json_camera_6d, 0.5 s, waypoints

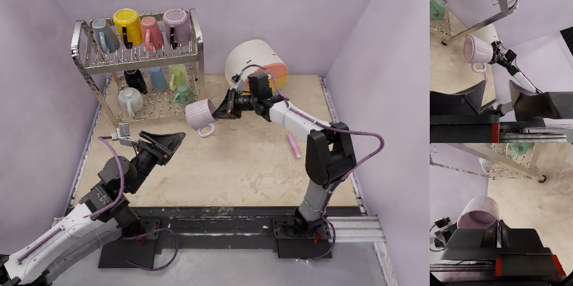R 2 -109 829, -86 -2 51, 49 20 85, 6. L -110 -14 650, 47 -77 43, 31 -31 -90, 58. Camera 858, 1 -49 -87
{"right": {"position": [0.002, -0.109, 0.829], "rotation": [0.116, -0.979, 0.167, 0.492, 0.202, 0.847], "gripper": 0.006}, "left": {"position": [-0.110, -0.014, 0.650], "rotation": [-0.827, -0.553, -0.096, 0.313, -0.312, -0.897], "gripper": 0.058}}

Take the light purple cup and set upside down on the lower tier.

{"right": {"position": [-0.050, -0.118, 0.756], "rotation": [0.142, -0.955, 0.259, 0.225, 0.286, 0.931], "gripper": 0.000}, "left": {"position": [-0.097, -0.031, 0.634], "rotation": [-0.933, -0.352, 0.082, 0.069, -0.397, -0.915], "gripper": 0.058}}
